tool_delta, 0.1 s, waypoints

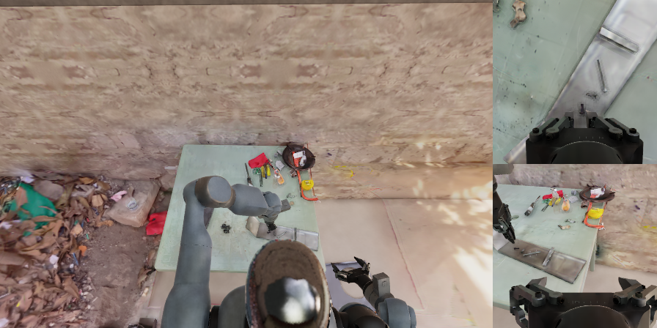R 386 1080 372, -22 59 78, 97 4 24, 103. L 102 1205 573, 5 99 11, 34 8 -94, 18. Camera 1256, -1 77 64, 100 1 0

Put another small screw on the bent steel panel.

L464485478500500500502
